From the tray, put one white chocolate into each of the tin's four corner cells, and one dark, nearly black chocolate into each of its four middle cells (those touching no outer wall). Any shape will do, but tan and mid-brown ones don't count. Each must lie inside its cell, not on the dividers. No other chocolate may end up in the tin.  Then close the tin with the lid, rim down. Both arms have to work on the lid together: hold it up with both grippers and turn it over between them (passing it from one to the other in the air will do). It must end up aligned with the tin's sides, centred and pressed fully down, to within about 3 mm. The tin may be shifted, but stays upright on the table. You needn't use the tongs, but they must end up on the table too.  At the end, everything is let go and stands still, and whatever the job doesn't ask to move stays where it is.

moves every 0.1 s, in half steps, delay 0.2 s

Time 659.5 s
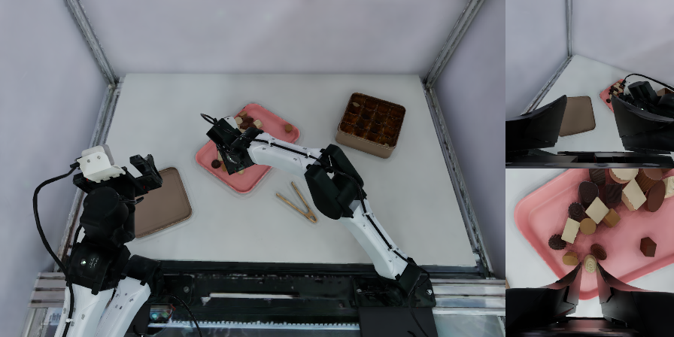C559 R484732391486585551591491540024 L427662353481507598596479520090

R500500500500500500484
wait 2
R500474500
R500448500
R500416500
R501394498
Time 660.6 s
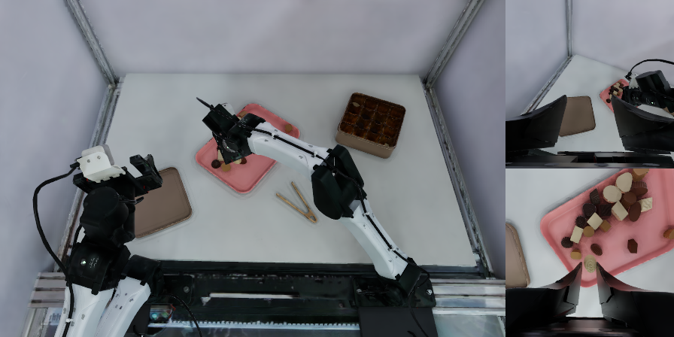C559 R483719393485584551591492540024 L427662353481507598596479520090

R657418538500500517490
R646440545504496518490
R634462549508492516490
R625474550509490514490
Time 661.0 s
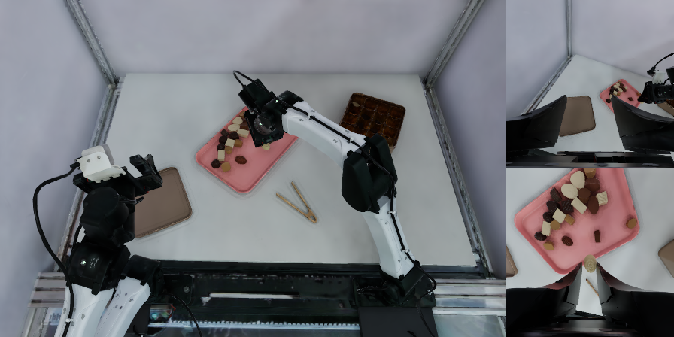C559 R507708399486587548594495535024 L427662353481507598596479520090

R627474551511488516490
R627466554514488515490
R629460555516488515490
R629458555516488515490
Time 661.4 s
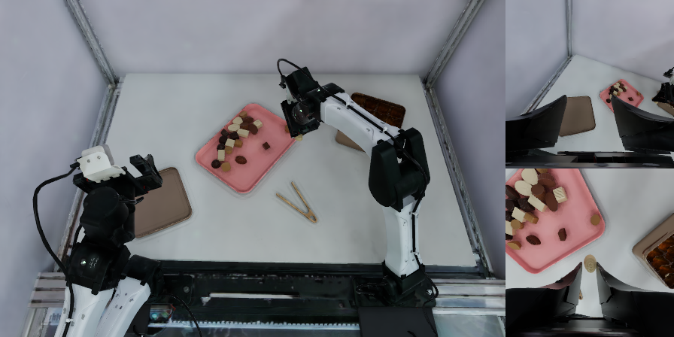C559 R532709407486587547594497533024 L427662353481507598596479520090

R626462553516488515490
R627466551515486514490
R627468551516486512490
R627468554516486512490
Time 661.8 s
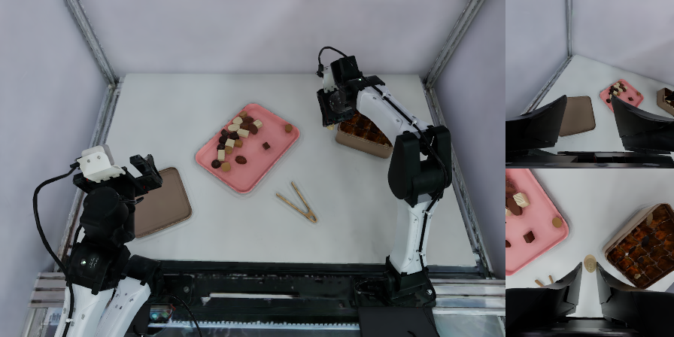C559 R557708415485585550595498531024 L427662353481507598596479520090

R627472561517486510490
R625484560513486510490
R626498553507486510490
R625504547504486511490
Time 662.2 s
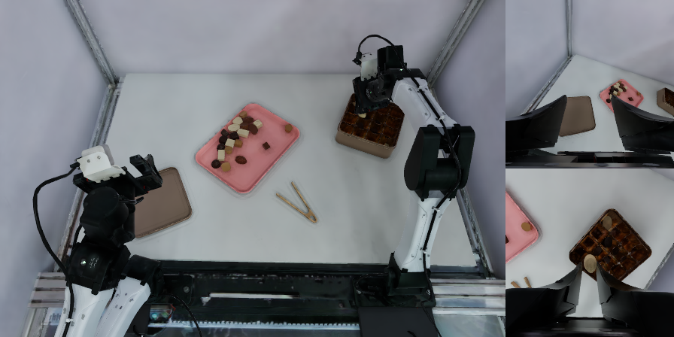C559 R582704424485581556595497530024 L427662353481507598596479520090

R613512540504486511490
R600520533503486512490
R567528521502486511490
R541532516502486511490
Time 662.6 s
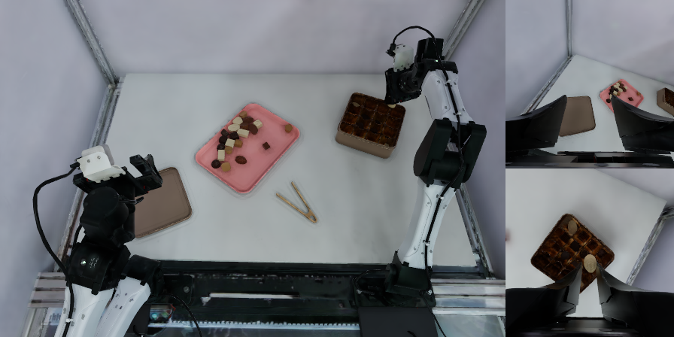C559 R606706434485579559596497529024 L427662353481507598596479520090

R506520505502486511490
R489502504503488512490
R479490504506488512490
R478484506507490510490
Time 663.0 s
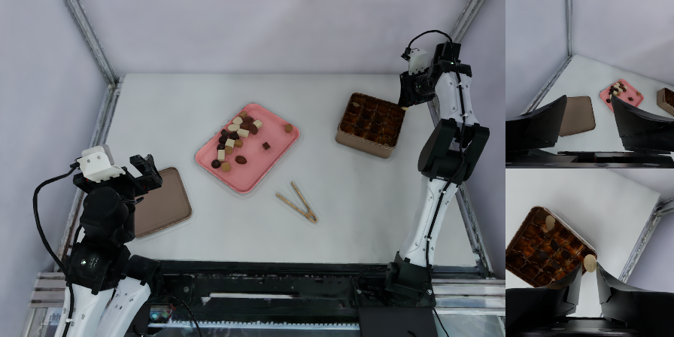C559 R617712435484580557595498530024 L427662353481507598596479520090

R479488504506492509490
R479488504506492509490
R482490504504494508490
R486490502504496508490
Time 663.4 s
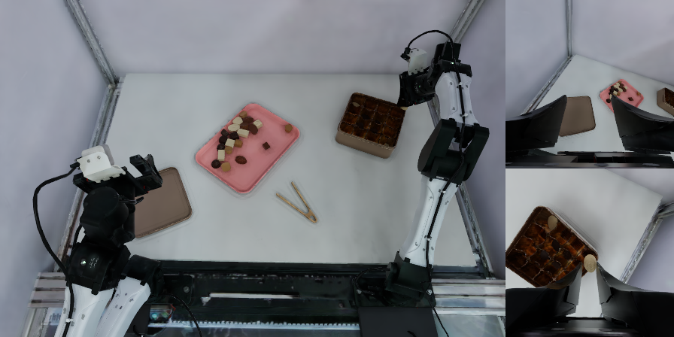C559 R616711436481580558595499532024 L427662353481507598596479520090

R492492501
R496492502
R499494502
R502494501
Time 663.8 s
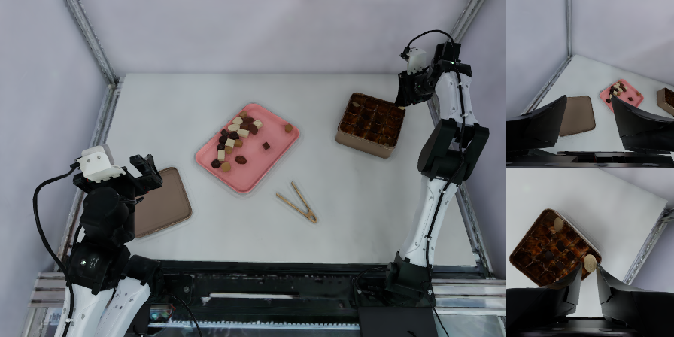C559 R614711436477578558594502535024 L427662353481507598596479520090

R502494501
R502496501
R502494501
R503494500
R503496500
R503496500
R503496500
R503494500
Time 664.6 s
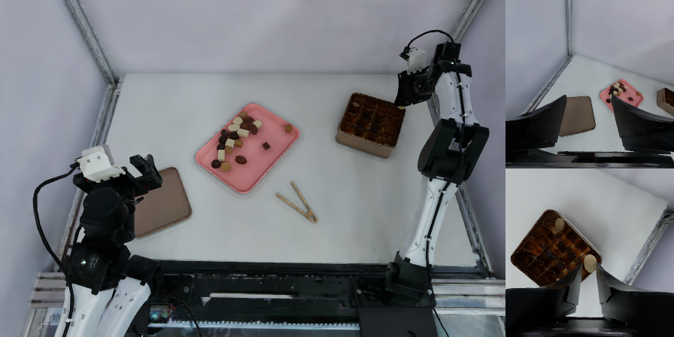C559 R614711436476578558594503535024 L427662353481507598596479520090

R502492501
R502494501
R503492500
R503494500
R502492501
R503504500
R502516497
R502532497
R504544498
